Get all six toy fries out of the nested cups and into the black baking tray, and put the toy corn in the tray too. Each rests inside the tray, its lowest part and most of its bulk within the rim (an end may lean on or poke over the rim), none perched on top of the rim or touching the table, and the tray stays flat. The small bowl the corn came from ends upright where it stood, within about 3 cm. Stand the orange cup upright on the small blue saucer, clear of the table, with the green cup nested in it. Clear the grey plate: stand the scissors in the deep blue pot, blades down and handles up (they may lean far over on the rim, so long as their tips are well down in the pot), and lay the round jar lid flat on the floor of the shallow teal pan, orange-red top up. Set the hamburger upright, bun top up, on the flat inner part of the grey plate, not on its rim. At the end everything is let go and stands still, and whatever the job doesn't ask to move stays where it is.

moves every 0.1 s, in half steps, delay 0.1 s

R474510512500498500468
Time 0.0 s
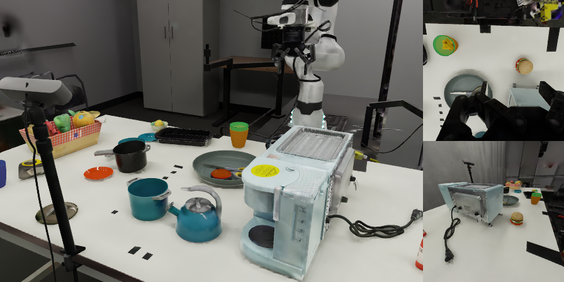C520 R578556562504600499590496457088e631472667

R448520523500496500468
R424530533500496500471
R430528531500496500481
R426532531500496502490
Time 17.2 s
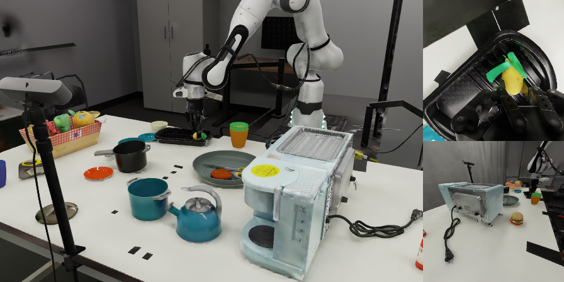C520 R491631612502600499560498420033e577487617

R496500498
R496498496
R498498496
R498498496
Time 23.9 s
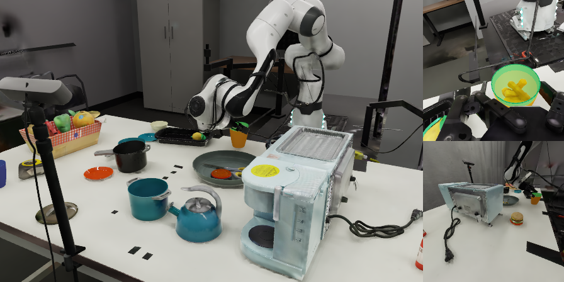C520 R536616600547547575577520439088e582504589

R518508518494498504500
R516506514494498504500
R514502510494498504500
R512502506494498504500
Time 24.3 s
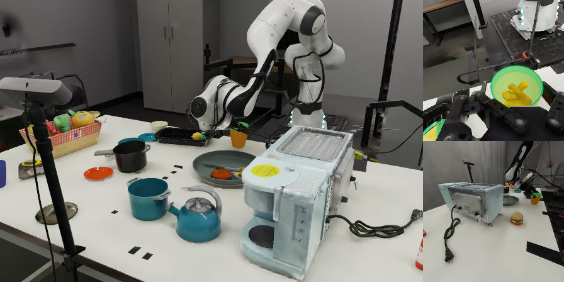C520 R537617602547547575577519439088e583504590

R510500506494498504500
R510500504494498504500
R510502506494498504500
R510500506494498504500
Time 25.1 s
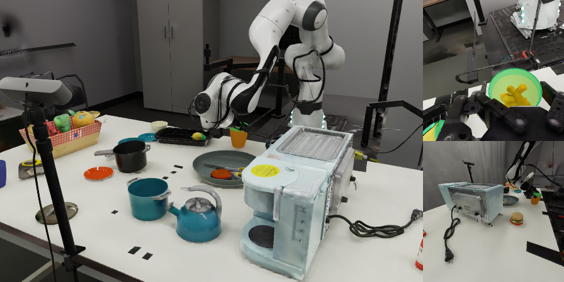C520 R539617602545551573577519439088e584500592

R496502500
R496502500
R496502500
R496502500
R496502500
R496502500
R496502500
R496502498
R496502498502500500460
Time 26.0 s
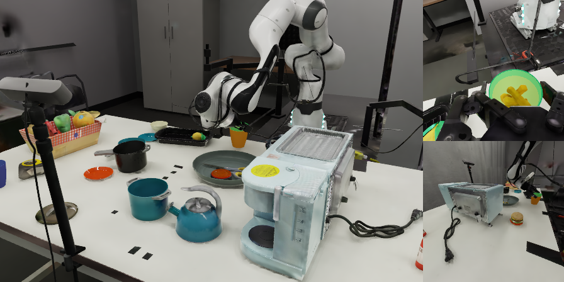C520 R539617603545551573577519439088e585500592

R498502498502500500460
R498502498502500500460
R498502498502500500460
R498502498502500498460
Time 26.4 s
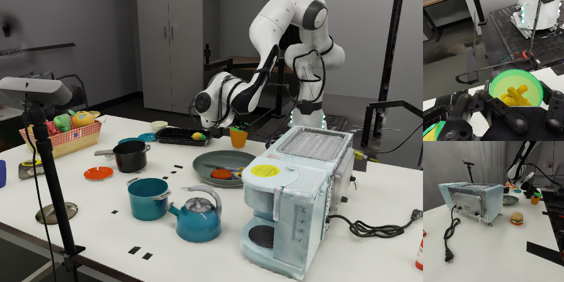C520 R539617603545551573577519440080e585500592

R498502498502500498460
R498502498
hold
hold
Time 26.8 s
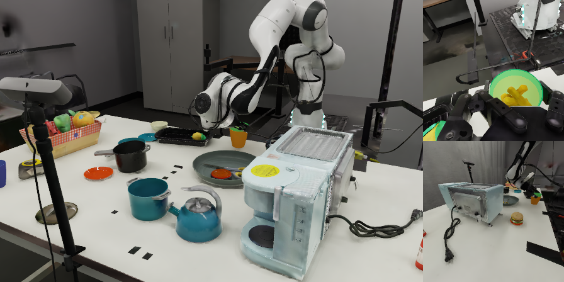C520 R539617603545550574577520440080e585500591

hold
R498480500
R500454498
R498428498496498500490
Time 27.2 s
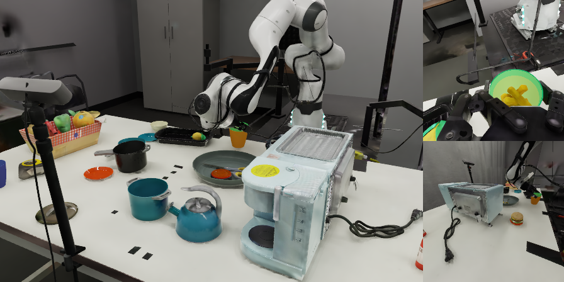C520 R538616602545550574577520440080e585500591

R498400498492496498490
R478396496478490492490
R458402493464482487490
R466424500468486488490
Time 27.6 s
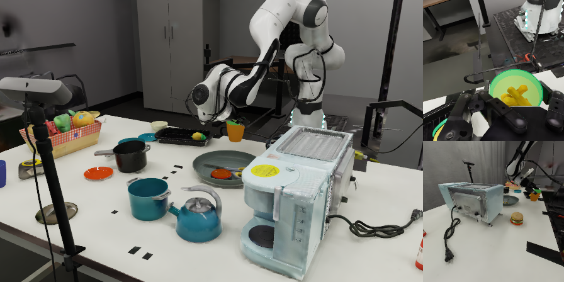C520 R532605601541555573581514443080e585496595

R454450501464484487490
R440472503460480487490
R448486503466482492490
R440492501464480491490
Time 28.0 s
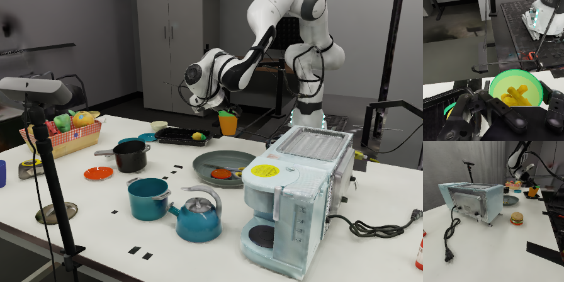C520 R524602601539563567585503448080e585492599

R432496499460478491490
R444494495464482493490
R438494497460482493490
R434498495454480493490
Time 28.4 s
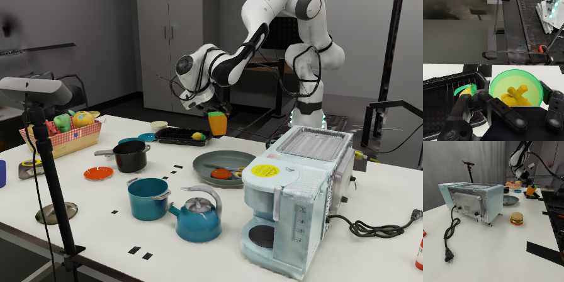C520 R513604602534572561590494456080e582492602

R452496491460484493490
R448496491456484495490
R440498491452482495490
R456494489460486497490
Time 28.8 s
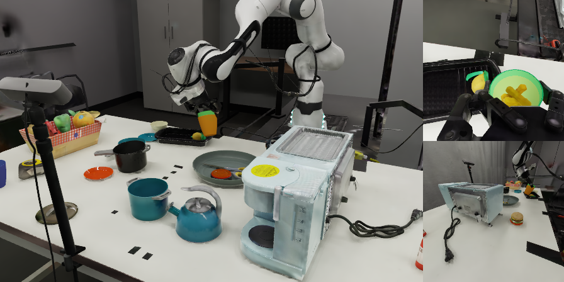C520 R501606602530582549593485467080e578492606

R448494493456484497490
R440498493450482499490
R434498495446482499490
R438496499448484499490
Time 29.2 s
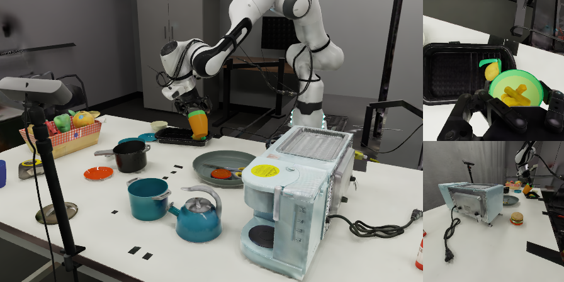C520 R492608603527589536595480477080e575492610

R446494497454486501490
R466490492466490502490
R474490486472490502490
R478490482474490502490
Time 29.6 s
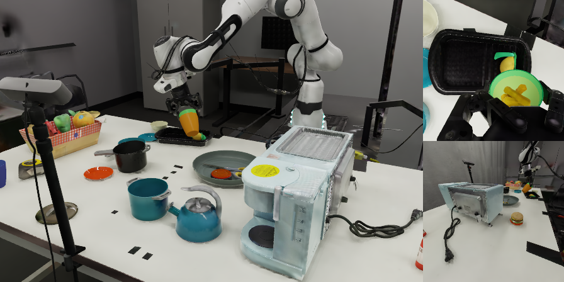C520 R484609606526594523596477485080e571492614

R478492482474492502490
R478492488476494502490
R480494492478494502490
R480494492480494502490
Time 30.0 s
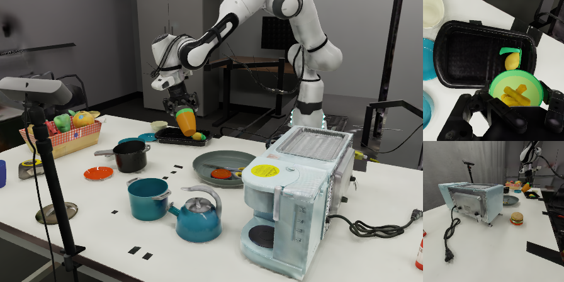C520 R481610605525596515597477490080e570492616

R480494490482494502490
R480494488482494502490
R484494486484496502490
R490492486486496502490
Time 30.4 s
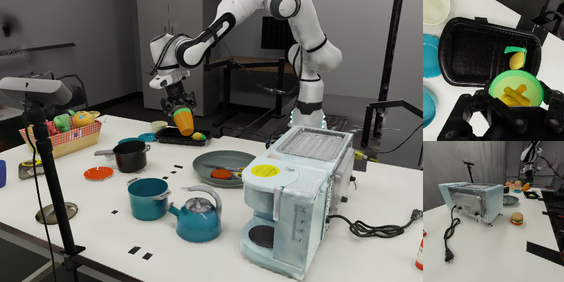C520 R478610606524596511597476493080e569493618

R494492486488498502490
R496490486490498502490
R496490486490498502490
R496490488492498502490
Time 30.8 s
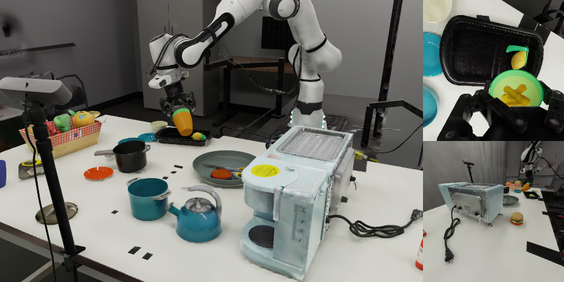C520 R477610605524597509597477494080e568493618

R498490492492498502490
R502490496
R504490496
R506490498
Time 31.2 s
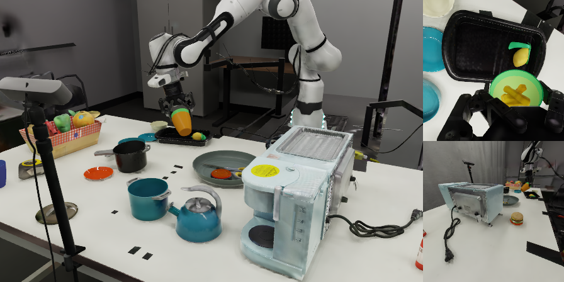C520 R476610604523597507597477495080e568493619

R508492498
R508496500
R510500502
R510502504
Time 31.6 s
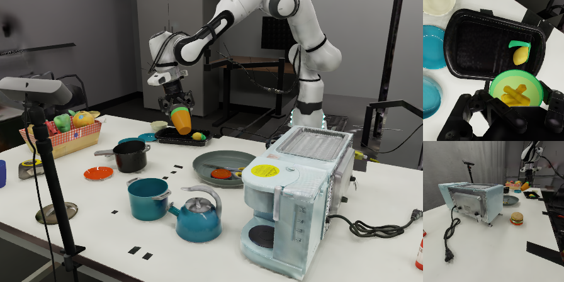C520 R477609604523597506597477495080e568492619

R508504504
R504502502
hold
hold
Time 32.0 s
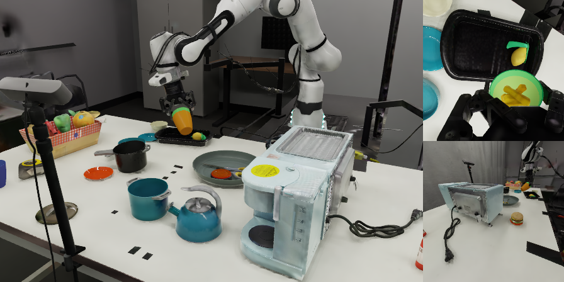C520 R478609604524597506597477495080e568492620

hold
R498506502486496498490
R496512504472490496490
R496516510460488491490
R494518516454488491490
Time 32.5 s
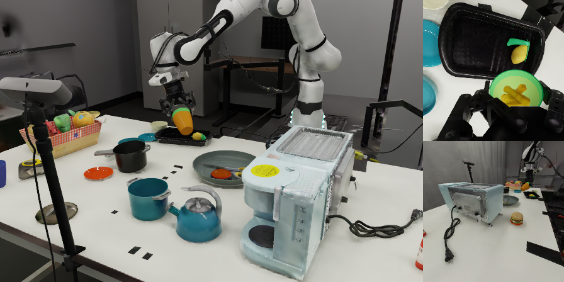C520 R478610604525597497597475501080e567492622

R492520516452488491490
R494522510452488489490
R496524506452486489490
R496526502452486487490
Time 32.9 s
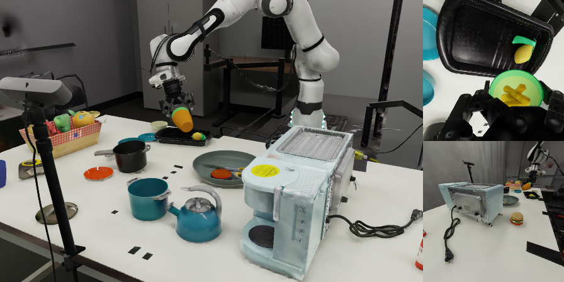C520 R477612607529592474596474513080e563493629

R492526502450486487490
R486526502450486485490
R482526502450488487490
R480526502452490487490
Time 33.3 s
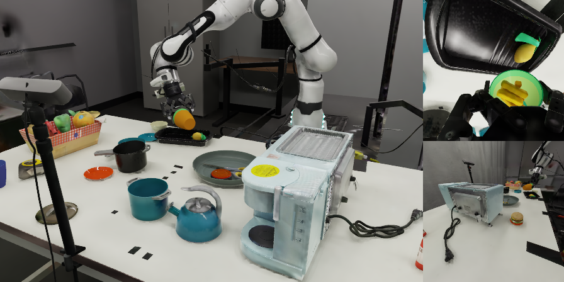C520 R478614608535582455593474525080e558497636

R482524500460490489490
R482524500460490489490
R482522500458490487490
R482520500462492487490
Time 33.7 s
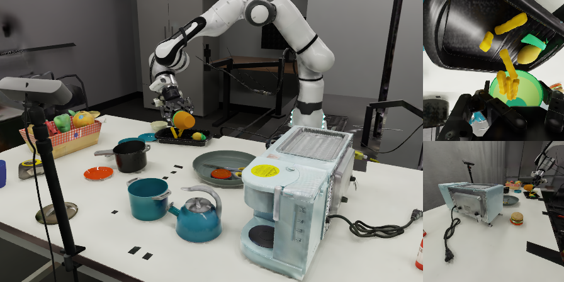C520 R478616609539570440592477533080e553504642

R482518502472494492490
R484516500484496494490
R488510496490496496490
R492506492494496496490
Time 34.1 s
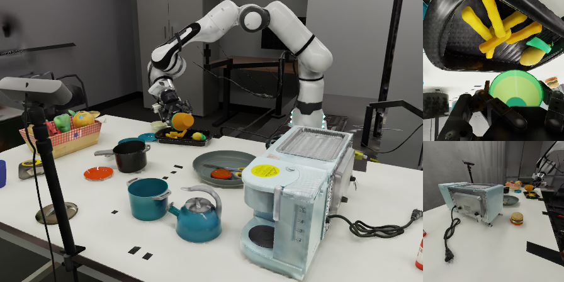C520 R476618609540563434591478535080e549509646

R494506494496496494490
R496508498496496494490
R494510500496496496490
R492508502
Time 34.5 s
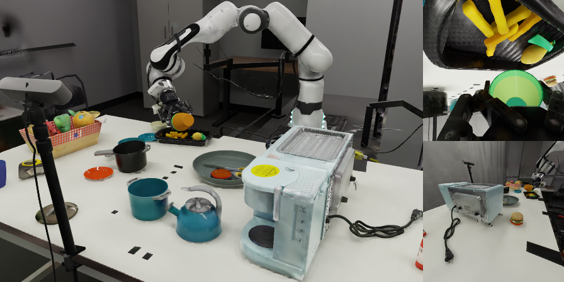C520 R476619608543561434590477538080e548512646

R492504504
R494498504
R496496502
R500494500
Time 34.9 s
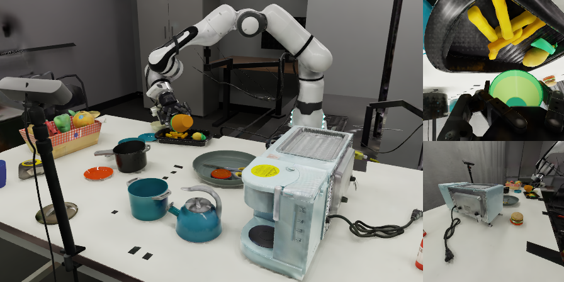C520 R475619609544561433590478538080e547514646

R502496500
hold
R504498500
R504498500
R504498500
R504498500
R504498500
R504498500
R504498500
R492472504516500504490
R480444508530500508490
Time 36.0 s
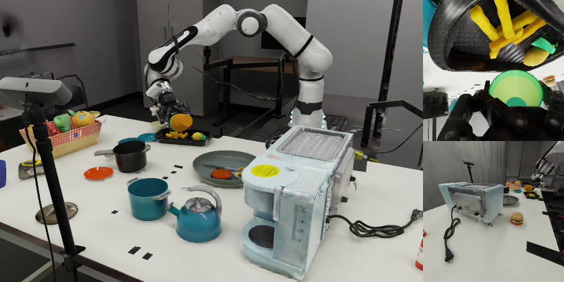C520 R475618609543561434590478538080e547512645

R462440513544498513490
R448448517554498517490
R442468519558498519490
R440486521558500519490
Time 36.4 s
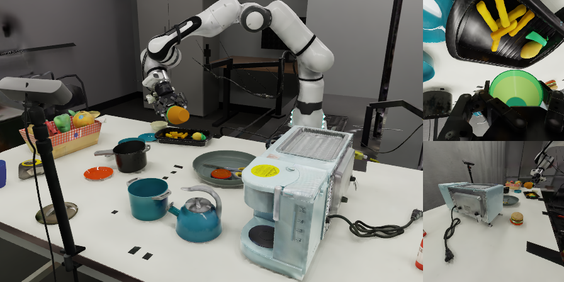C520 R469609611540576449591475534079e551507640

R442498521556502519490
R444502523556502519490
R446502523556502519490
R446498521556502519490
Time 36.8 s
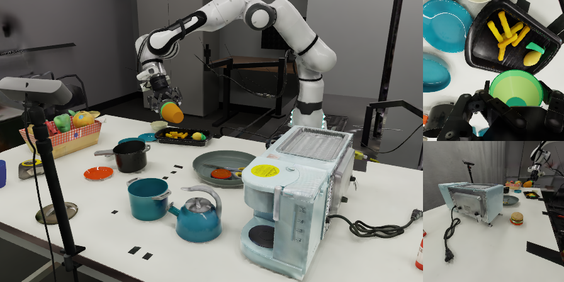C520 R463608613534590471593474527079e553505633

R448496519556504521490
R450494517556504521490
R452494517554506521490
R452492517554506523490
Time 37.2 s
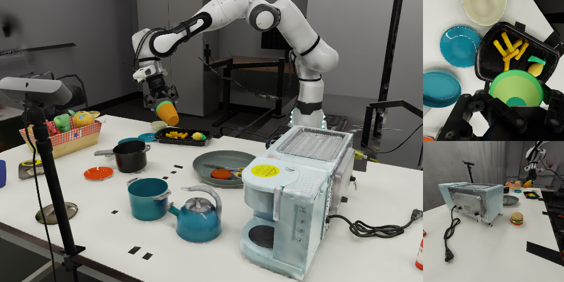C520 R459606616527596496595474519079e555505626

R450494515552506523490
R452496513546504521490
R454502511542504519490
R452506511538504519490
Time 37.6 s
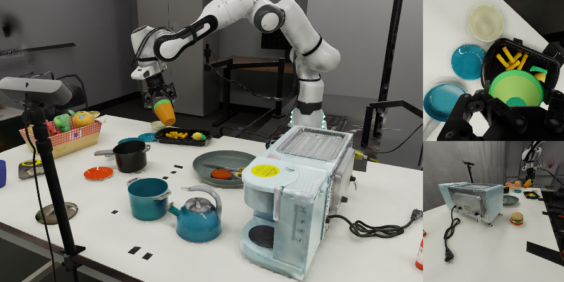C520 R456604617520596517597478511079e557505620

R452508511536504519490
R450508509536502519490
R454506505530502516490
R458508501522500514490
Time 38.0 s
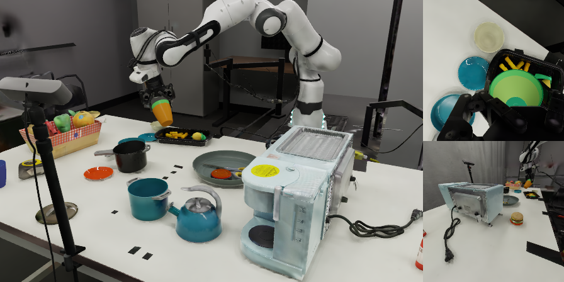C520 R453603619515593532598482505079e557507616

R464508499514498510490
R468508500510498508490
R470508500508498506490
R474508500506498506490
